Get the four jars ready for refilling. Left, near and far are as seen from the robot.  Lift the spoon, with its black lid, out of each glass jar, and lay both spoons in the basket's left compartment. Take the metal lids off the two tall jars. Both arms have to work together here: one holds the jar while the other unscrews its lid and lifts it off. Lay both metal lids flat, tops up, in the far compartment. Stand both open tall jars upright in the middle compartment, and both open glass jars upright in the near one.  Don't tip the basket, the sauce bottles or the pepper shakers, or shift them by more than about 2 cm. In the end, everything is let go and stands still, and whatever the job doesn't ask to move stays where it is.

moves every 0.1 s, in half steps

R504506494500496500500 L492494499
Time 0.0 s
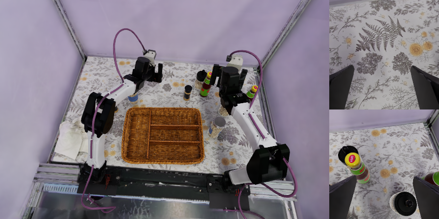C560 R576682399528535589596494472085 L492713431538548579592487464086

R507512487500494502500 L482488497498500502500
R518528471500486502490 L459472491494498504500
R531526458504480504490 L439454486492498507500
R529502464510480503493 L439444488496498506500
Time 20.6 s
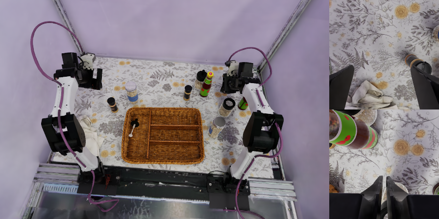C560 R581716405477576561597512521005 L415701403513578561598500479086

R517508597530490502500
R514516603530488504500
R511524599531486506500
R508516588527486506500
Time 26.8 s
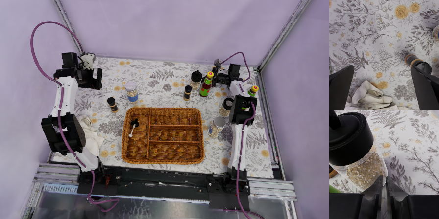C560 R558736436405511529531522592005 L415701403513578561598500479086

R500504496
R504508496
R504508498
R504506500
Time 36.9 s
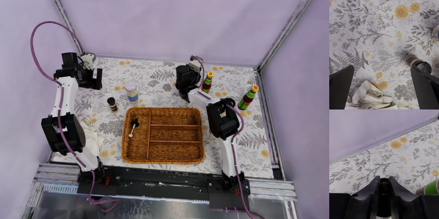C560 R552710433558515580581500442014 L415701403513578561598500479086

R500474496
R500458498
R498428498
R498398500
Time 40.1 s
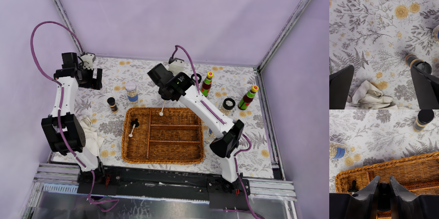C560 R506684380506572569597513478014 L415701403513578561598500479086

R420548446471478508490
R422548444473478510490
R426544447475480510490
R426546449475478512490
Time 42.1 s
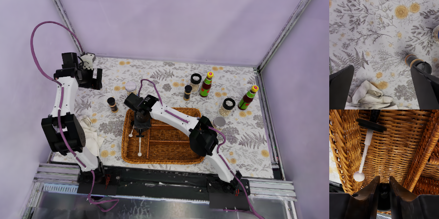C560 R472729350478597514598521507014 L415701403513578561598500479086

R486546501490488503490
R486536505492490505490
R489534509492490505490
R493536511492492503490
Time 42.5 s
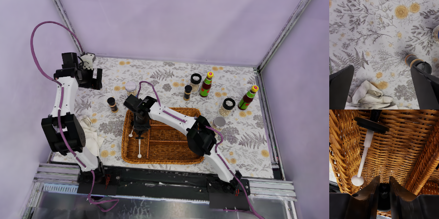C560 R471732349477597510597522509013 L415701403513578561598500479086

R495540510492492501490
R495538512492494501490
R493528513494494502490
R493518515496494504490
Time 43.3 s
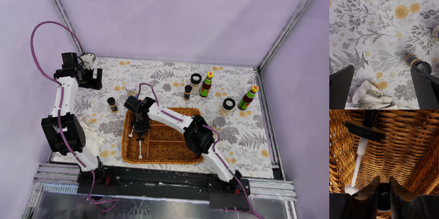C560 R471736348478597506597521509013 L415701403513578561598500479086

R493508515
R495506510
R494500506
R494494500
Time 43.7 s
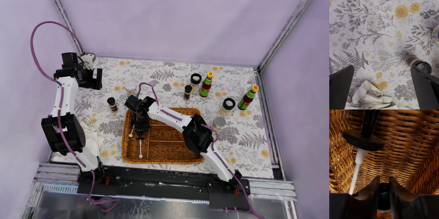C560 R471738350478597505597522510013 L415701403513578561598500479086

R494492500
R496494500
hold
hold
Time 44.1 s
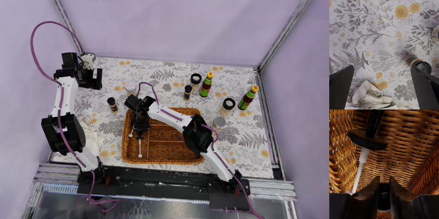C560 R471737350477597505597523511013 L415701403513578561598500479086

hold
R502500498500500500518
R502500498500500500518
R502500498500500500517
hold
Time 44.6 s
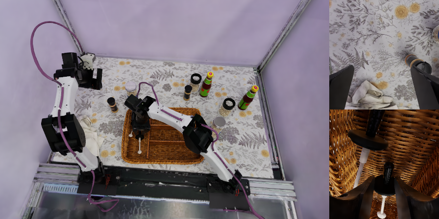C560 R470737350477597506597523511030 L415701403513578561598500479086

hold
hold
hold
R502500496
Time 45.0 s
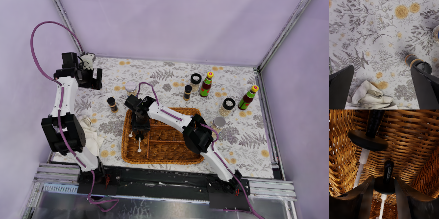C560 R471738350477597506597523511030 L415701403513578561598500479086

hold
R500486498
R500476498504502502500
R506450498510502501500
R512424497516504501500
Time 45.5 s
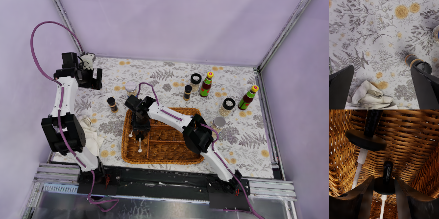C560 R471737350477597506597522511030 L415701403513578561598500479086

R532404494522506500500
R552394492524508500500
R551412488522508498500
R557430490520508499509
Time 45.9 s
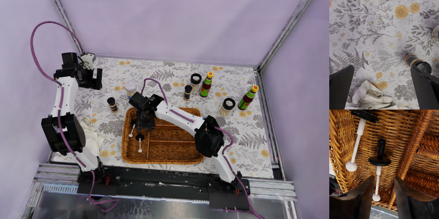C560 R478724348476596514597523511032 L415701403513578561598500479086

R565452489518508495509
R577466484516508493507
R581458490518508495506
R578450494522508498506
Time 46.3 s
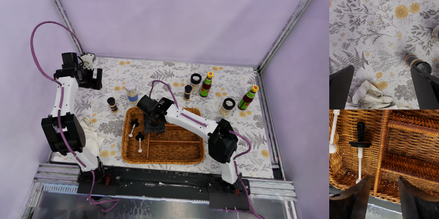C560 R489720342480596517598519510042 L415701403513578561598500479086

R578448498522508498500
R584454502522508496506 L504500498
R589460505522510494506 L508500497
R591468505521508492500 L512498497500502500500
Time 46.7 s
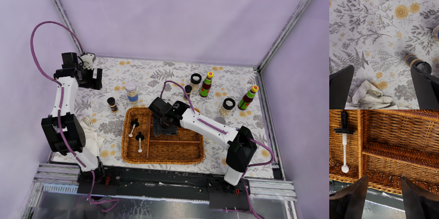C560 R501714339481595524598518509049 L415701403513578561598500479086

R592470503521508492506 L522498494500504500500
R594472501523506492505 L538496493498506500500
R594474501523508492500 L547494490498508500500
R594476503523508492506 L557490488498510500500
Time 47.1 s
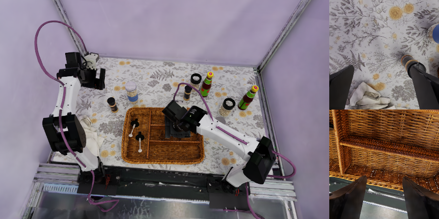C560 R515710336483593531598516508055 L420701403516578561597500475086

R595478505523508492506 L559488484500508500500
R595484505523506490500 L557486482500508500500
R598486503523506488506 L559482480500508500500
R598484503525506488506 L559486478498508500500
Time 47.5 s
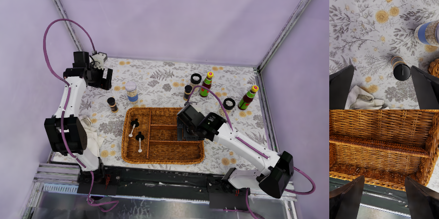C560 R529707333484590539599515506062 L429699403520577560595500468086

R598484501523506486500 L558490476498506500500
R600484501523506486506 L559490478498506500500
R604486498521506484505 L559486478498506500500
R604488496519506483500 L557488478498506500500
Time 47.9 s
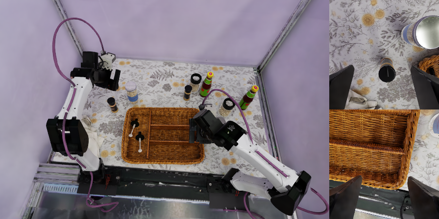C560 R540705332485586548599514506069 L437698401523577559593500463086

R606488494519506483506 L557488478498508500500
R606486494519504483506 L557484480498508500500
R604488492517504481500 L555480482500508500500
R604486492517504481506 L553480484
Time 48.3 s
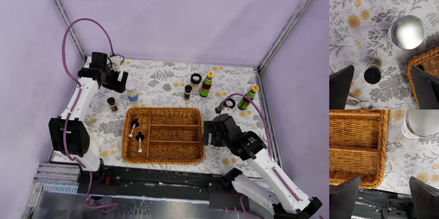C560 R557701330490580559599510502075 L447699399527579555590499457086

R599486489515500481505 L549478490502504500500
R593490489513498483500 L546478495504504500500
R561494489507494485500 L530478498
R546496493503490488506 L522488500
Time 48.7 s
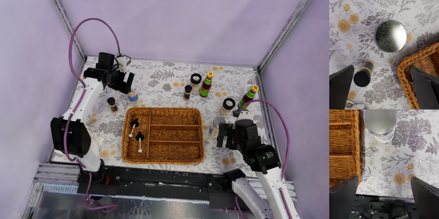C560 R571698328498574567600505497080 L454698397529579554588499453086

R536500495501488490506 L518494505504500500500
R538498495502492494500 L519498507
R536494495504494494500 L521500507
R522494496504490496500 L517502509
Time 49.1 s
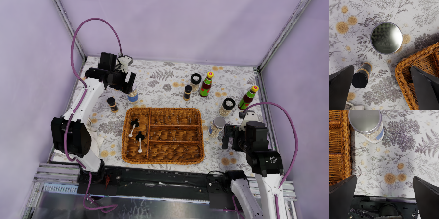C560 R578698327501573569600502496084 L456698397530578555588499453086

R512496499502488496500 L515504507
R508496499502490498500 L511512509
R508498501502490498500 L509518509
R508498501502492498500 L509524509
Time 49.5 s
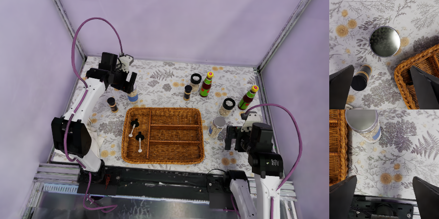C560 R580697327501571570600500499084 L457698398530577556588500453086

R510496501 L509530509
R506498502500494500500 L511532507
R504498504 L509526507
R500498504 L506520504
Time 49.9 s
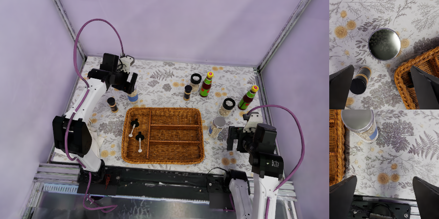C560 R582697326501571570600500499084 L457700399530577556588500453086

R498498504 L504518504
R496498504 L504518502
R498498504 L504518502
R500498504 L504516500
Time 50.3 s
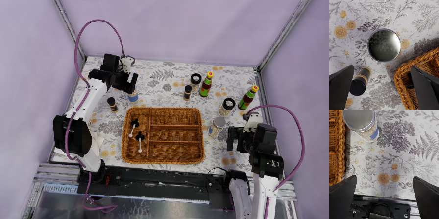C560 R581697326500571570600500501084 L458701399530577556588500453086

R500498504 L502510500
R500498504
R500498504
R500496504
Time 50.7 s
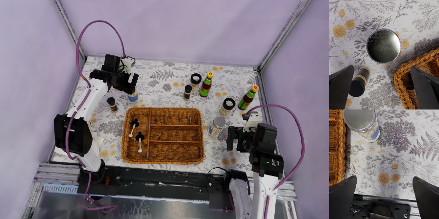C560 R581697326499572570600500501084 L458702399529578556589500453086

R500496502
R500494502
R500494502
R500494502
R500494502
R500494502
R500496502
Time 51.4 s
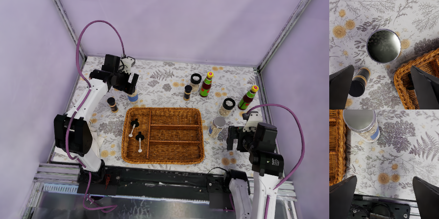C560 R581697327499572570600500501084 L458702399529578556589500454086

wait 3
L504504504
L507508510
L514522521498502500500
L520538531
L523548534
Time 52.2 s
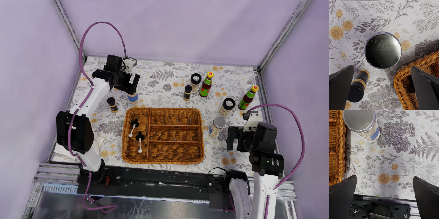C560 R581697327499572570600500501084 L459706401529579553588499453086

L521542535
L516534531
L512526525
L510524521
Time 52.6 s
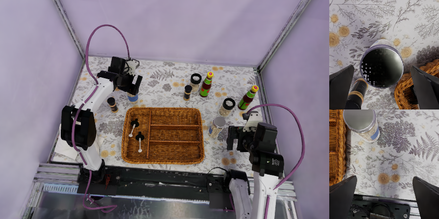C560 R581697327499572570600500501084 L461712405530579554588499452086

L509520517
L509520515
L509520515
L509520513
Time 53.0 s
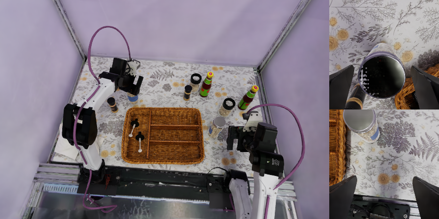C560 R581697327499571570600500501084 L462715406530579554588499452086

L507520514
L507518512
L505512510
L504506506
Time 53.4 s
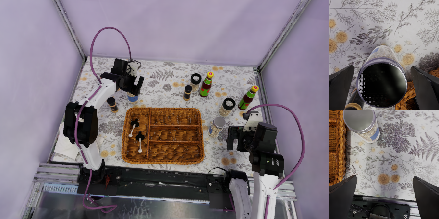C560 R581697327499571570600500501084 L463717407530578554588499453086

L502504504
L502504504
L502504502
L502504502
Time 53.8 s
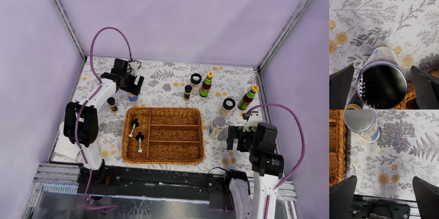C560 R581697327499571570600500501084 L463717408530578555588499453086

hold
hold
hold
hold
hold
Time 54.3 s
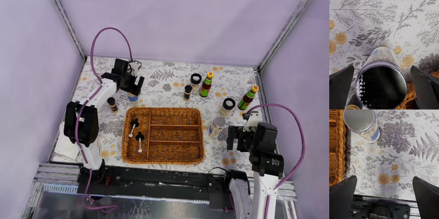C560 R581697327499571570600500501084 L463718408530578554588499453086

L500498500502500500460
L500498500502500500460
L500498500502500500460
L500498498500500500460
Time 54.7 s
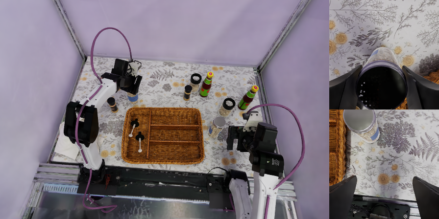C560 R581697327499571570600500501084 L463718408530578555588499453058

L500498500500500500460
L500498500500500500460
L500498498
hold
L500492500
L500484500
L500462502502500500490
L500440502504500498490
L504410502
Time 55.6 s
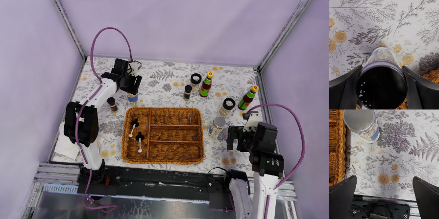C560 R581697327499571570600500501084 L463717407529580553588499453058

L510382505510502495490
L532362504514504495490
L552360494516506495490
L576368468512508495490
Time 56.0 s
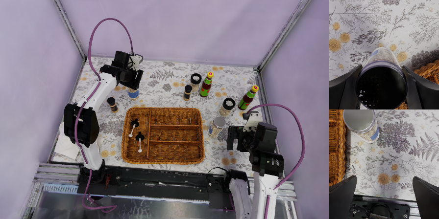C560 R582697327499571570600500501084 L467705407530579554587500451058

L593372453510510495490
L586384447508508495490
L575390452508506495490
L559404460508502495490
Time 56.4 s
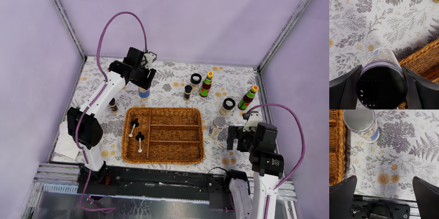C560 R582697327499571570600500501084 L482693398535579551583499445058

L553418462508500497490
L557428460506500498490
L559438460506502498490
L565446457506502496490
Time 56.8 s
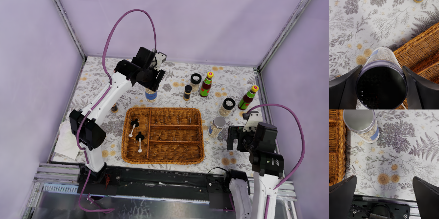C560 R582697327499571570600500501084 L492687391536579550581500442058

L563452455506502496490
L559454458506502496490
L561460457508502495490
L563464455510502493490
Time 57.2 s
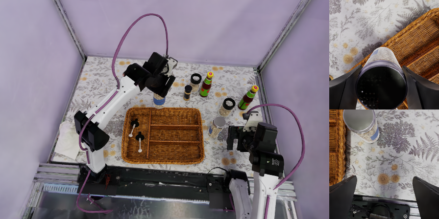C560 R582697327499571570600500501084 L503686382537580547579500438058

L561468453510500493490
L563474451508500493490
L563478451508500493490
L561484455508500495490
